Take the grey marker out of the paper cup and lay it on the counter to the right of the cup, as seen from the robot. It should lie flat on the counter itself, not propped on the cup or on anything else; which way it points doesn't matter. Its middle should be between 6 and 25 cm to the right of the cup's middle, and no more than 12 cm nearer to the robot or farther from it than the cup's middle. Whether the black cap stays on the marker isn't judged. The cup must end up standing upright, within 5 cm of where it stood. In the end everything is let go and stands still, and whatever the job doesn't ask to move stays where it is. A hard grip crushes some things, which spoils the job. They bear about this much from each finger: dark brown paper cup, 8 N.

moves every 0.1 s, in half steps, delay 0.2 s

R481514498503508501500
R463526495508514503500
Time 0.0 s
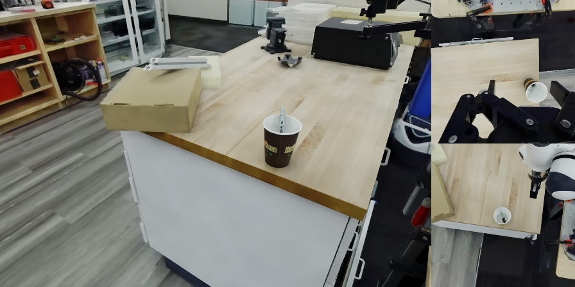C534 R578526394507599489437496422088e664438324

R425554490520532506500
R405568489528552509500
R400578489534560511500
R410572495534560511500
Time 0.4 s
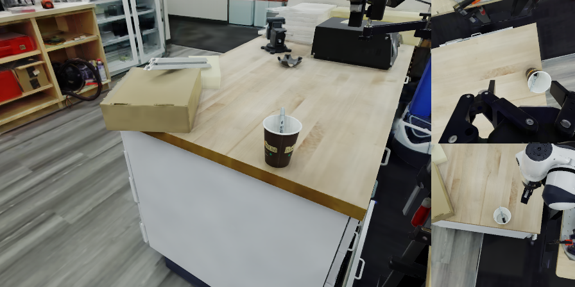C534 R568533393503600499423501436088e660437324

R450540501523534507500
R454538501520532506500
R470524507516530506500
R448546497521530503500
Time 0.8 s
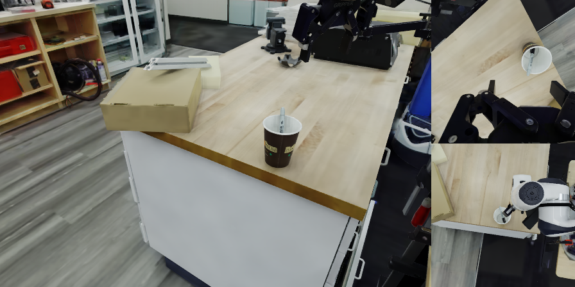C534 R552546391499598518405505469088e648435325

R459534501515530504500
R451548507518530505500
R470536507513520505500
R461548507515522504500
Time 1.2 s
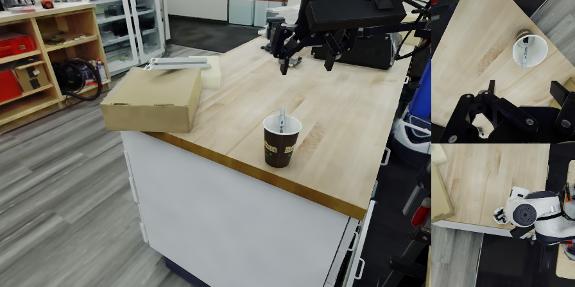C534 R544554391501595531400504492088e638434328

R472532506511520504500
R473534508510512502500
R490528516507510501500
R495518509505506502500
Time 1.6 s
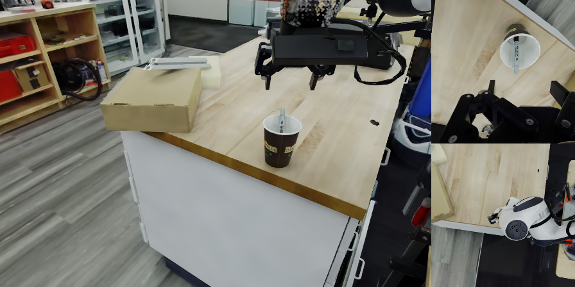C534 R537563392504592538400501507088e628435337

R494506501
R496494502
hold
hold
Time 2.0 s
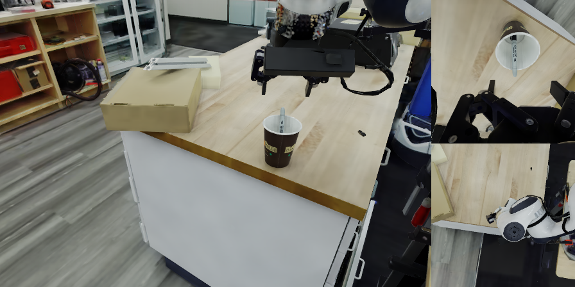C534 R536566394504591540401500511088e625436341

hold
R503508503500500500460
R506516508500500500460
R508534518500500500460
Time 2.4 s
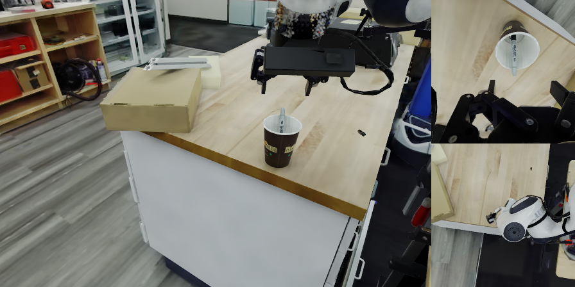C534 R536566394504591540401500511086e624436342

R505548524500498500460
R503548525500498500467
R497540523499500503477
R497528517501500502487
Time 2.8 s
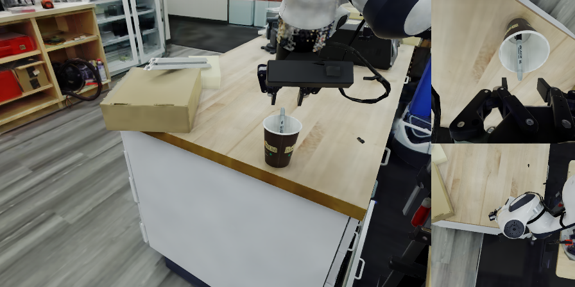C534 R539573397505591540401501510048e622437347

R498526514
R498518510
R497510508
R496504502
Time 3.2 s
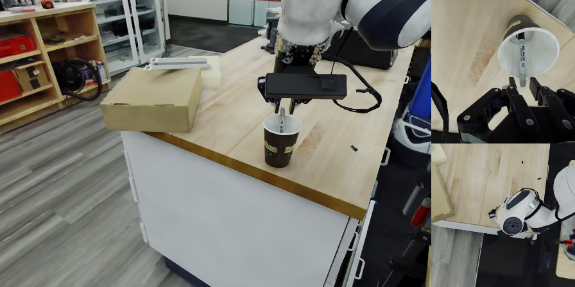C534 R539579401504591541401500510030e619439354

R497504499
R497504499
hold
hold
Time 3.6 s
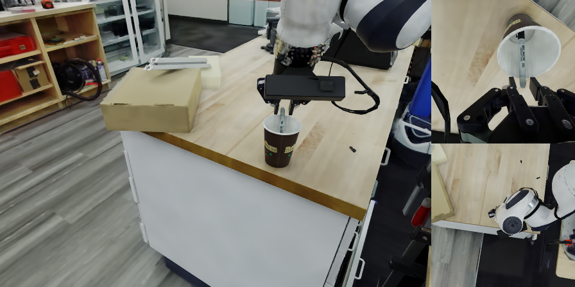C534 R539579401504591541401500510030e618439356

hold
R498500501500500500470
R498500501500500500470
R500500500500500500474
R500500500500500500484
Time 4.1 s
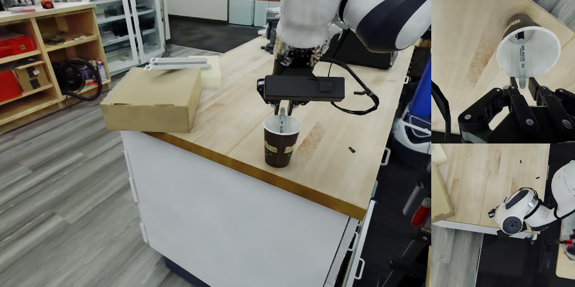C534 R538580401504591541401500510021e618439356

R500500500500500500490
R500500500500500500490
R500484500500500500490
R500468500
R502428499
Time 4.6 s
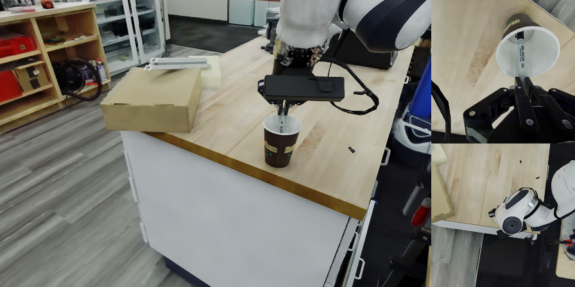C534 R538579401504591541401500510010e619439355

R505404496
R506378499
R508374498
R515412513
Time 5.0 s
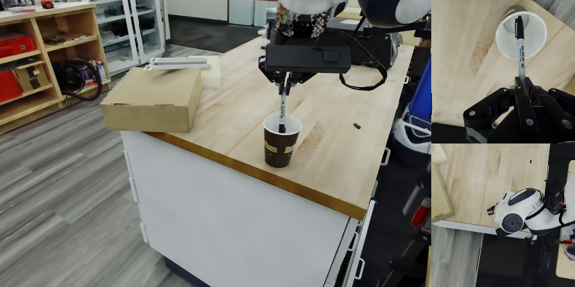C534 R538564402504591541401499510010e625436343

R520454524
R514494520
R503498505
R498500492
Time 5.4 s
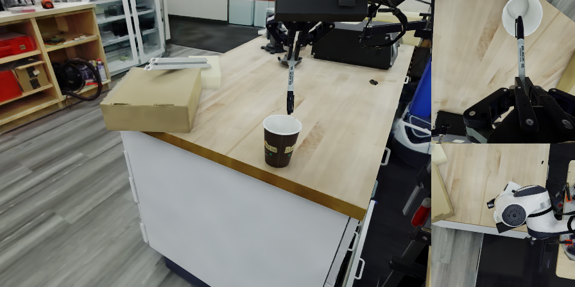C534 R541547405504591541401500510010e633434331

R500500496
hold
hold
hold
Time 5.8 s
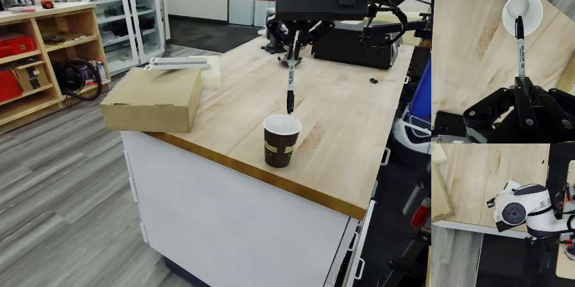C534 R541547405504591541401500510010e633434331

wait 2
R510500517496500500490
R522502534490500502490
R543514568478502504490
R553526586468502506490
R552550595455502508490
R545566589447504509490
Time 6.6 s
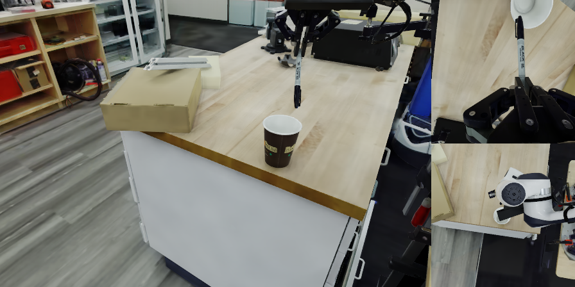C534 R548549414503595530401500512010e633435335

R535588572442504509490
R529596564442504509490
R519606546446504507490
R516610539451502507490
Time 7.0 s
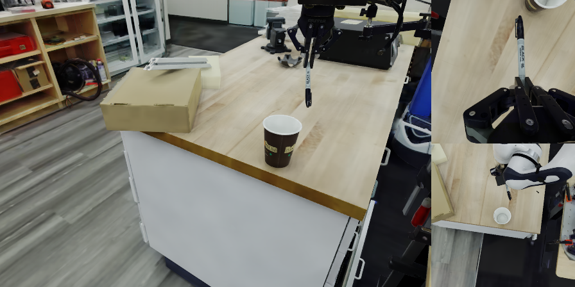C534 R559565432498600492401499516010e627438358

R507604525459502508490
R504596518467504504490
R501580511477502502490
R500572509486500502490
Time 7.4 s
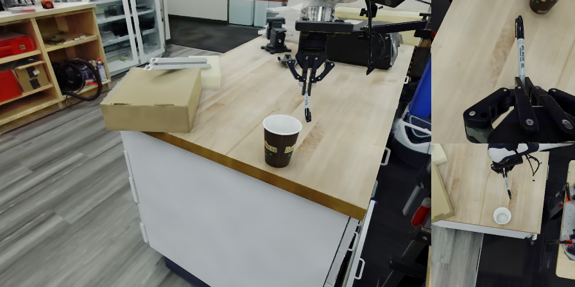C534 R563588438491591459402499519010e619452385

R501558506494500501490
R502550504
R499536503
R501528502
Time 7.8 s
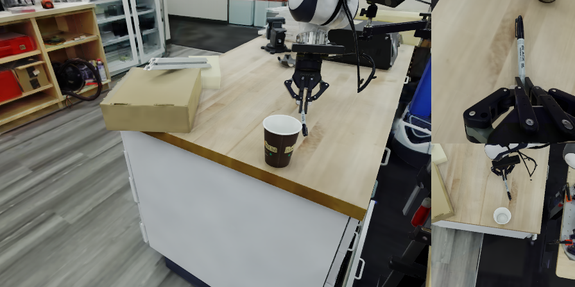C534 R563602439490586450402500520010e616463396

R502514504
R502506504
R501504502
R503504501
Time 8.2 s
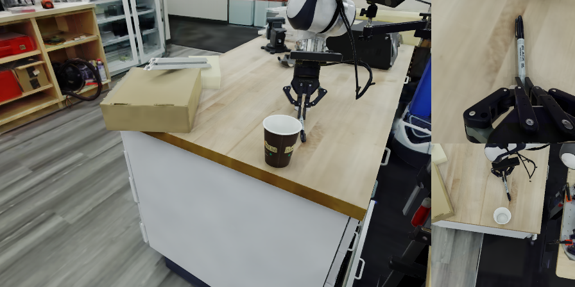C534 R563606439490586450402500520010e615466398

R504504500
R503504501
hold
hold
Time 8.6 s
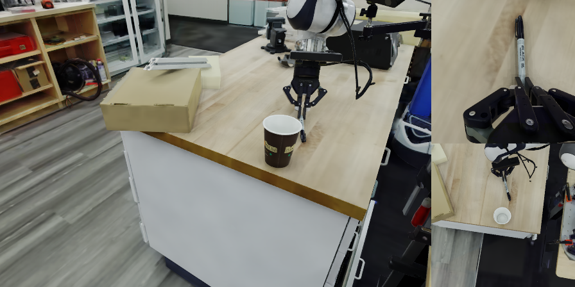C534 R563606439490586450402500520010e615466398

hold
R502500499500500500540
R500498500500500500540
R500486500500500500540
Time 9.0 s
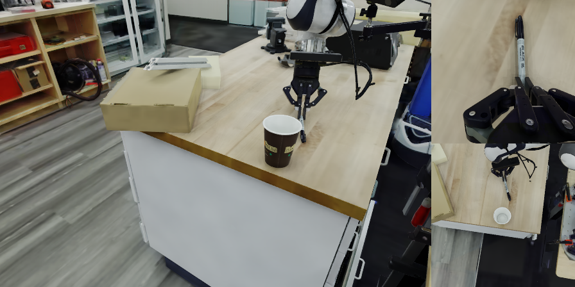C534 R563606440490586450402500519010e615466398

R500474500500500500540
R501446502500500500540
R503428503500500500540
R505408506500500500537
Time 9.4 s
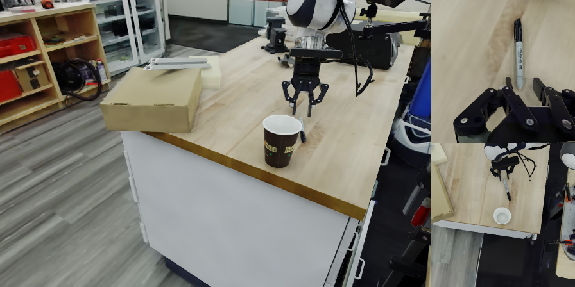C534 R563603440490586450402500519045e616464396

R505400511500500500528
R504422509500500500518
R503450507500500500508
R503486503
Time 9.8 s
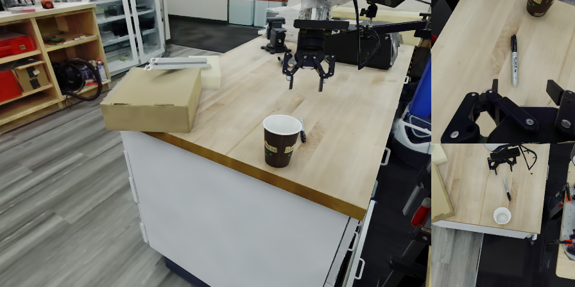C534 R563584442490586450402500519083e619456390

hold
hold
hold
hold
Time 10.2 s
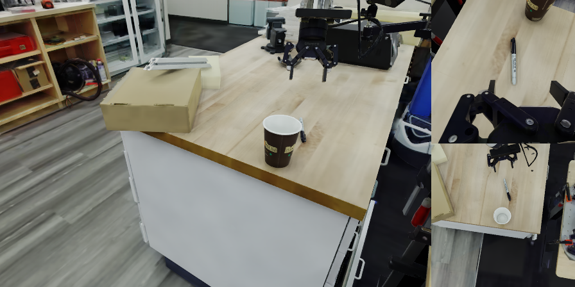C534 R564580443490586450402500519087e620455388

hold
hold
hold
hold
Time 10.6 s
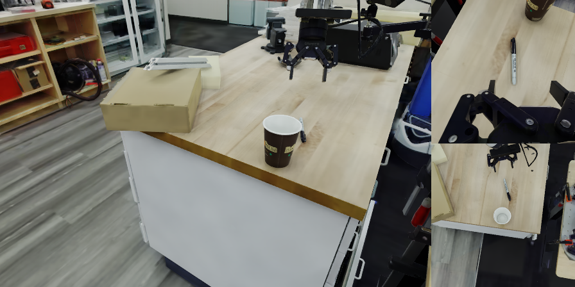C534 R564580443490586450402500519087e620455388

hold
hold
hold
hold
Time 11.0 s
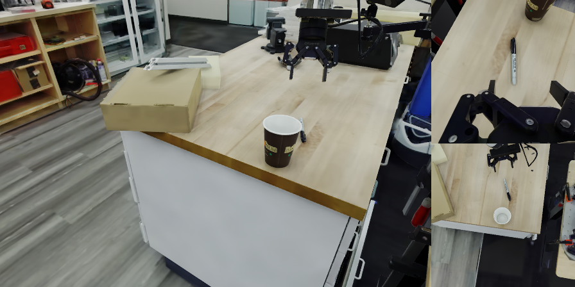C534 R564580443490586450402500519087e620455388

hold
hold
hold
hold
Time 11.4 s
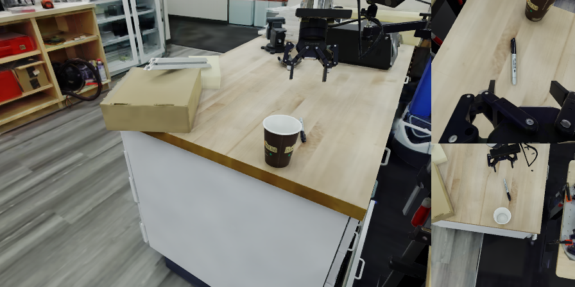C534 R564579443490586450402500519087e620454388

done
